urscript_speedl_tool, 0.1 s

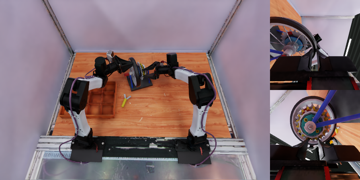R 48 779 594, -94 30 18, 16 83 -54, 39. L -37 716 616, 85 0 53, 0 -100 0, 17. Camera 936, -2 86 51, 100 2 0

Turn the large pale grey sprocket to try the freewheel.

speedl(in_tool([-0.001, 0.027, 0.001, 0.29, 0.02, -0.47]), a=5) # right
rq_move(255) # right
speedl(in_tool([0.000, 0.000, 0.000, 0.00, 0.00, 0.00]), a=5) # left
rq_move(255) # left
